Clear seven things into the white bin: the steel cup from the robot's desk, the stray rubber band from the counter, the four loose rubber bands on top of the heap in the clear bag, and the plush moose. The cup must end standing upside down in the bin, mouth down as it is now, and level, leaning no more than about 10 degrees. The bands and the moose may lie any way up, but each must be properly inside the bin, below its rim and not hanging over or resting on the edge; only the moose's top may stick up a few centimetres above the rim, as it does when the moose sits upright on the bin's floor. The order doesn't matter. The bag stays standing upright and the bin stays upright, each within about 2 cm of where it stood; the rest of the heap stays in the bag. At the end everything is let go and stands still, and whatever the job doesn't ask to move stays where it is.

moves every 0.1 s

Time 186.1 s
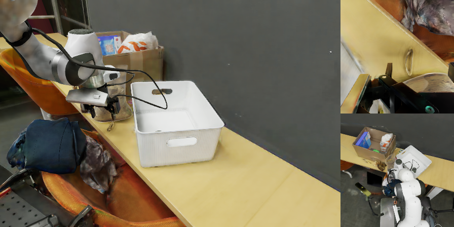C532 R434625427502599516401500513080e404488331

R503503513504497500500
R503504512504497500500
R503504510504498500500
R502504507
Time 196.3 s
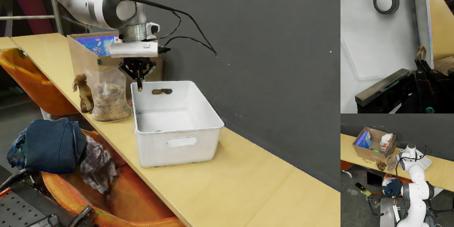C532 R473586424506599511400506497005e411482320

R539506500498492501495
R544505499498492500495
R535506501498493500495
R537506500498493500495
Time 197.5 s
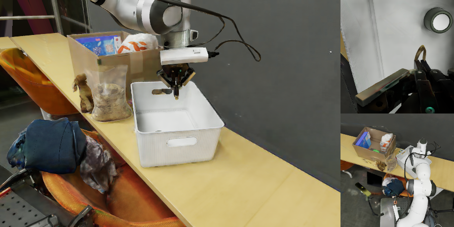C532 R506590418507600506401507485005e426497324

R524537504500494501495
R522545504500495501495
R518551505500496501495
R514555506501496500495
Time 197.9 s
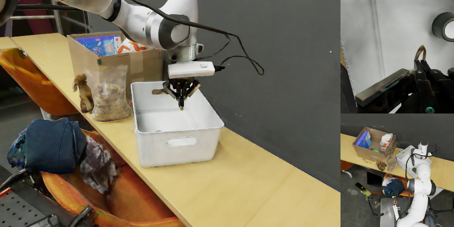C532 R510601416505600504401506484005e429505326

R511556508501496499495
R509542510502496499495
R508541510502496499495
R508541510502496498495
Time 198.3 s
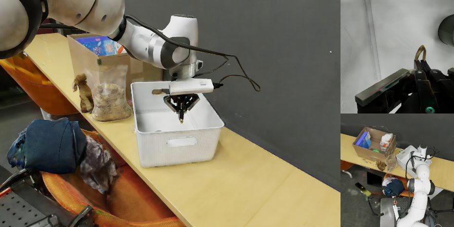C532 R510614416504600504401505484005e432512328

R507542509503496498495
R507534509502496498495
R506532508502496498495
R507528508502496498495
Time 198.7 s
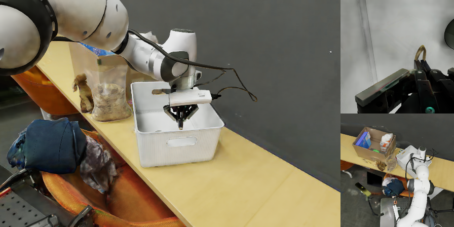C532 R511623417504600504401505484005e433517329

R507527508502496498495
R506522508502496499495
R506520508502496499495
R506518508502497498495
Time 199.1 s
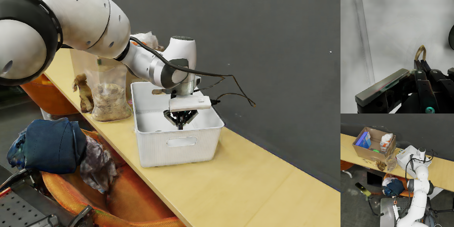C532 R511627417504600504402505483005e433520330

R506518508503497498495
R505518508503497498495
R505518507502497498495
R505518507502497499495
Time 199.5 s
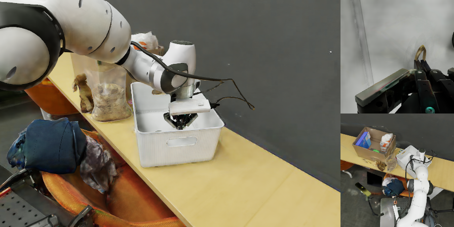C532 R511631417505600504402505483005e434523330

R505516507502497499495
R505513507502497499495
R505510507502497498495
R505508507502497498495
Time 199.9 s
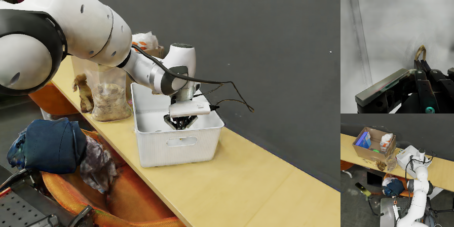C532 R511633417504600504402505483005e434524330

R505507507502497498495
R504507506502497499495
R504507505502497499495
R502506504
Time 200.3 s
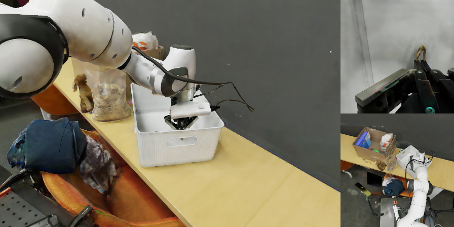C532 R512634418506600506402507481005e434526330

R501503503
hold
hold
R499498501
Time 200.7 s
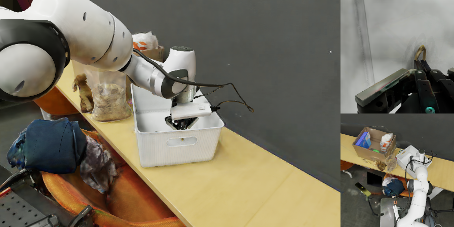C532 R513635419506600506402507480005e434527331

R498499500
R498500499
R498500499
R498500499
R498500499
R498500499
R498500499
R498500499
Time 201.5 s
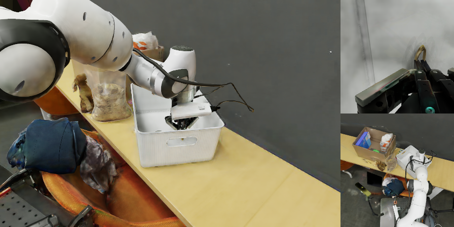C532 R513634419506600507402507481005e434527331

R498500499
R498500499
R499500498
R499500498
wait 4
R500498499499500500527
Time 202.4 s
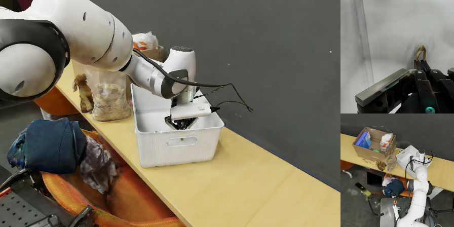C532 R512635419506600507402507481005e434527331

R500498499499500500527
R500498499499500500525
R500498499499500500515
R500498499499500500505
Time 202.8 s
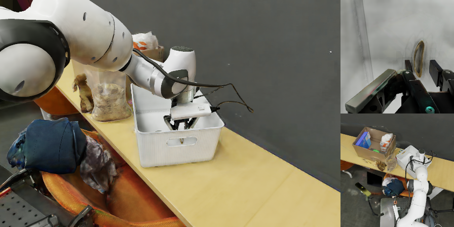C532 R512635419506600507402507481032e434527331

hold
hold
hold
hold
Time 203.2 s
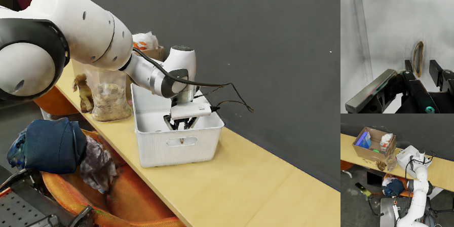C532 R512634419505600506402506481032e434527331

hold
hold
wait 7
R495479503
R489458507
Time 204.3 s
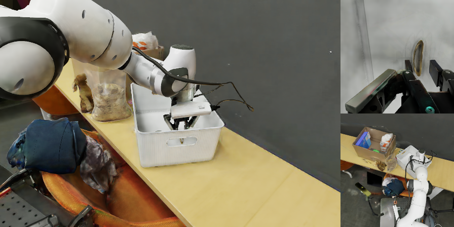C532 R512633419506600506402507480032e433525331

R483437509
R477425508
R473422506
R470425503
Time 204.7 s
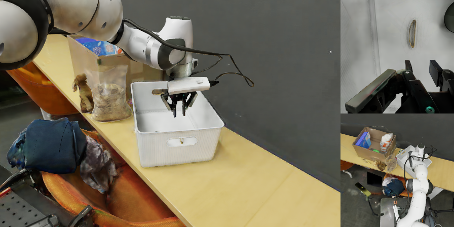C532 R508611424507600507403508479032e430514330

R465431504
R460437506
R452445511
R446450516500500502500
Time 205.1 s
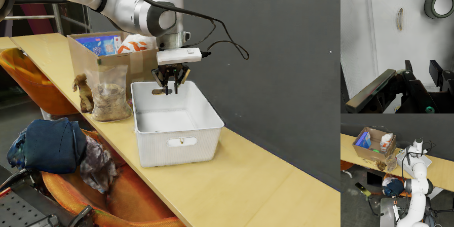C532 R499591429506600506403508479032e424503329

R446462517
R449472516
R454479514499500502500
R468489507
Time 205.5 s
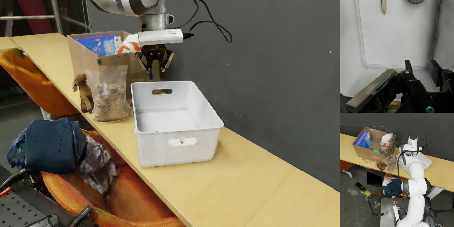C532 R484580435505600506403506477032e418497330

R469490508
R468489510
R462486514500500500500
R469488511
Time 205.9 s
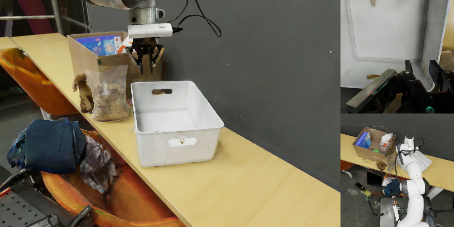C532 R475577440504600506403505476032e415496331

R467487512
R466487512
R463487515499501500500
R471490511
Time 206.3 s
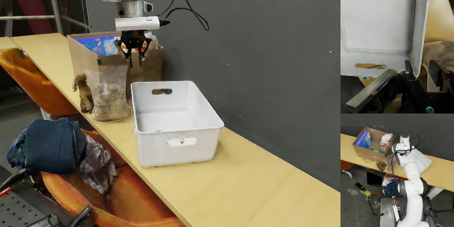C532 R466574443503600506403504475032e412494332

R470490513499500500500
R469490516
R465490519
R473492516
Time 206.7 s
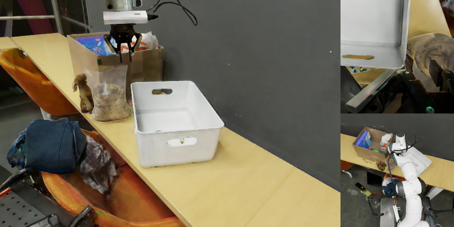C532 R455570448502600505404503474032e408494333

R471495518500500499500
R469497520
R465498523500500500500
R474500520
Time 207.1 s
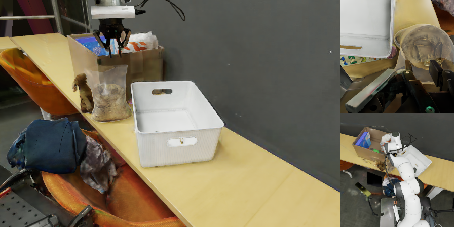C532 R444568452501600505404503472032e404494335

R473506522
R473510523501500499500
R471513525
R479511520
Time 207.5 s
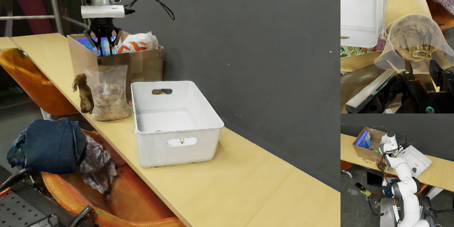C532 R435569457501600505404502471032e402496338

R486517517
R493520513
R497523511
R499519511
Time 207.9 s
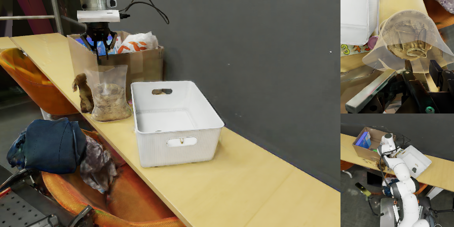C532 R431573458501600503404502470032e400499340

R501518512
R501516512503501499500
R502515512503501499500
R502515512503501499500
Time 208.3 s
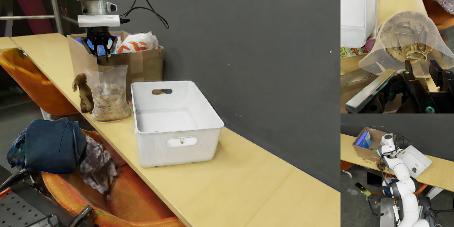C532 R430577458500600502404501471032e401500340

R502515512504501499500
R502515512504501499500
R502514512504501499500
R502511510503501499500
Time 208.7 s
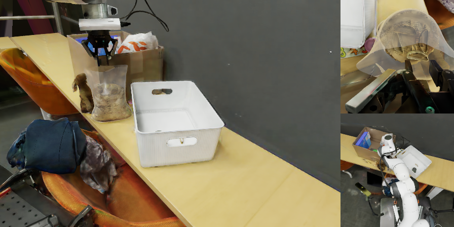C532 R431579459500600502404501471032e401501341

R502509510503501499500
R502506510504501498500
R502505510504501498500
R502505510504501498500
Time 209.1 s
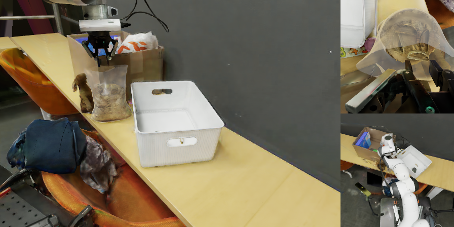C532 R431580459501600503404502470032e401502341

R501506509503501499500
R500506506
R500505504
R501503502
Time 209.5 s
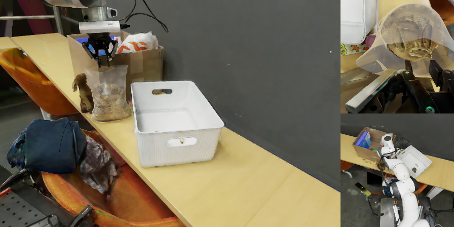C532 R431581461502600505404503471032e401502341

hold
hold
hold
hold
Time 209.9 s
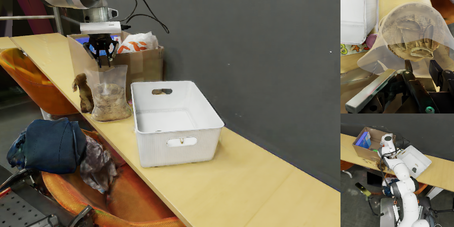C532 R431582461501600506404503472032e401503341

hold
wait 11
R508511497498499500515
R517524495497498501515
R520529495496498501512
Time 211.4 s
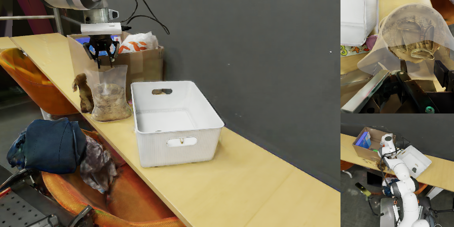C532 R432584461501600505404502472046e402504342

R523538495496497501500
R521540498496496501500
R517535501497496501500
R512531504498496501500
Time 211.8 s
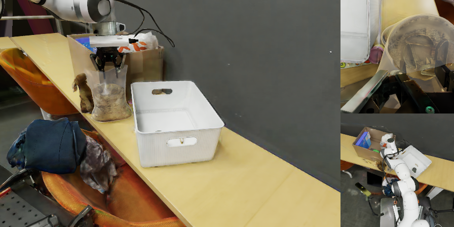C532 R437593458500600501404500471047e404508343

R509526505499497500500
R507522506
R506517506
R506514506
